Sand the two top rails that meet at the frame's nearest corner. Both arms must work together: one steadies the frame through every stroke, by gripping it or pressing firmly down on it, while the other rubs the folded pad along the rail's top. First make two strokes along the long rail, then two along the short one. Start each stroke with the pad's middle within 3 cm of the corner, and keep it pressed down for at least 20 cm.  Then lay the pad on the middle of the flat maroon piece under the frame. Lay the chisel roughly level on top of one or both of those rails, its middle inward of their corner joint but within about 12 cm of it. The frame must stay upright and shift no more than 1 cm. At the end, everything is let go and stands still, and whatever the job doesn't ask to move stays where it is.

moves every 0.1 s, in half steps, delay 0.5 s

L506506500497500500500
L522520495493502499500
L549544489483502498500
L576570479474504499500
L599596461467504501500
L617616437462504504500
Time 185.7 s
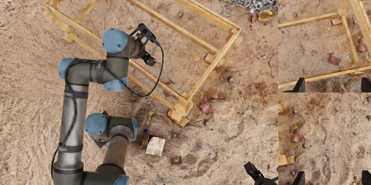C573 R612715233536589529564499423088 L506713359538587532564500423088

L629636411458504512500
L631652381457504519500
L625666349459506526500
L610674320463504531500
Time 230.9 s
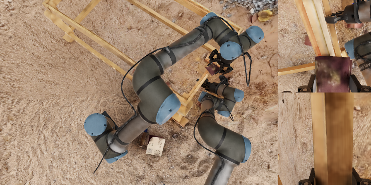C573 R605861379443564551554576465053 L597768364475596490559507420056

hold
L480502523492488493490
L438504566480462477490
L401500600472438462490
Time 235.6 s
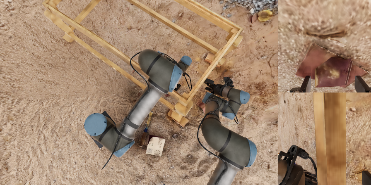C573 R610855374443564551554576464088 L550888372470588463578500438078

R502464501 L500466500
R502464501 L502466501
R502476501 L502476501
R501488498 L502490501
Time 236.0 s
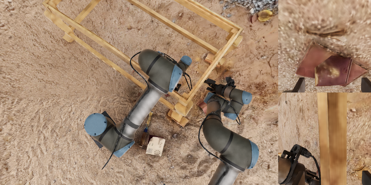C573 R611852372443564551554576464088 L550887372470588463578500438088

hold
R502496501
R502496501
R502496501
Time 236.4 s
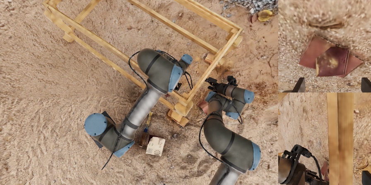C573 R612846373443564551554576464088 L550881372470588463578500438088

hold
hold
hold
L497492510
L487476536501494498500
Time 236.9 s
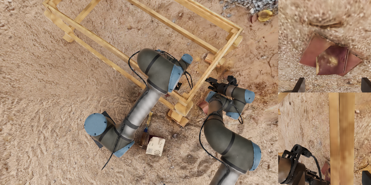C573 R612845372443564551554576464088 L550881372470588463578500438088

L472450579504488495500
L453422623507480492500
L428396657509474492500
L398370684511466491500
L362348698513462490500
L322326703516458490500
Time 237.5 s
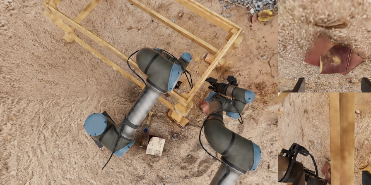C573 R612845372443564551554576464088 L549878376472589463579500439088

L375384627512472495500
L349374621512470495500
L302346623515464495500
L325364608514468496500
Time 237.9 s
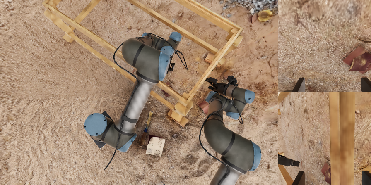C573 R612845372443564551554576464088 L534858404483592464589499454088

L311358582515468497500
L267334569517462499500
L290352560515468497500
L292352530516468500500
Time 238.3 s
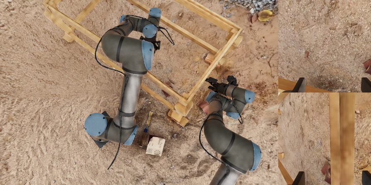C573 R612845372443564551554576464088 L506833431494595470597498474088

L261334502517462502500
L287352499514466502500
L301358471516468503500
L287346444515466505500
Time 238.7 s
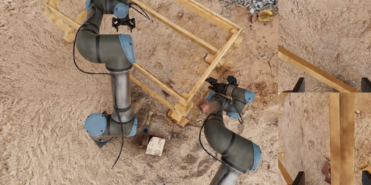C573 R612845372443564551554576464088 L466803448501598480600498497088

L312364449515468505500
L336374433512472505500
L334368408513468506500
L355382417510472506500
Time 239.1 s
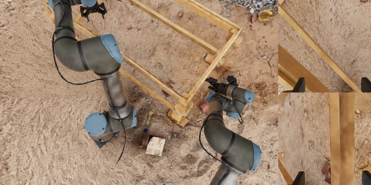C573 R612845372443564551554576464088 L429777449504599489598498517088

L384398417510476506500
L389398405509476508500
L369374374511470509500
L404400394509476508500
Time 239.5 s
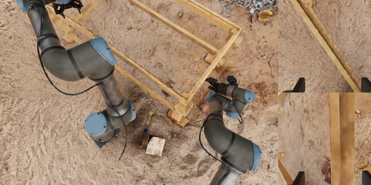C573 R612845372443564551554576464088 L395752438502600499593499536088

L433428419506482505500
L462456449505488504500
L486480480
L497496495
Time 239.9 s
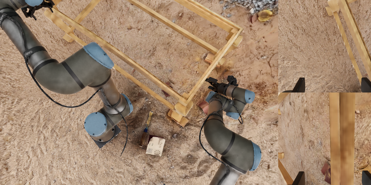C573 R612845372443564551554576464088 L370730420497600506585500553088

hold
hold
hold
R495502490496502502500
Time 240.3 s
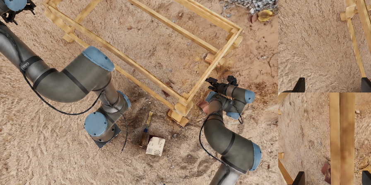C573 R612845372443564551554576464088 L359718407493599509579500561088

R483512462484504510500
R464524416463510518500
R443534367445514527500
R423534323431516531500
R404526286423518534500
R388512259416518536500
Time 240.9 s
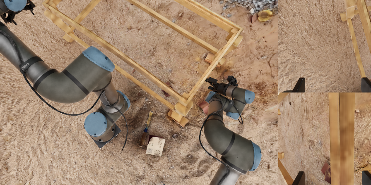C573 R611845371443565551553576463088 L359718406493599509579500562088

R378494243415518535500
R376478243416516533500
R381466255421514527500
R395460288432510524500
